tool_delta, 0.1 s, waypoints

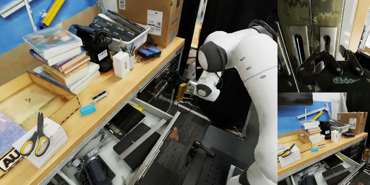R 172 688 878, -83 0 56, -1 -100 0, 38. Camera 935, 0 69 72, 100 0 0

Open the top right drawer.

R496500501500499502501
